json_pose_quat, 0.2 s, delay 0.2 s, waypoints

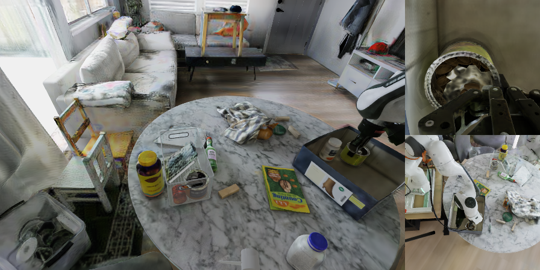R 422 -387 61, 1 0 -100, 12 99 0, 4. Camera 369 472 601, 59 -50 -63, -62 -78 5
{"arm": {"position": [0.422, -0.387, 0.061], "rotation": [0.003, 0.062, 0.998, -0.002], "gripper": 0.004}}

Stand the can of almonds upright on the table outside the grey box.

{"arm": {"position": [0.418, -0.389, 0.107], "rotation": [-0.004, 0.065, 0.998, 0.000], "gripper": 0.000}}
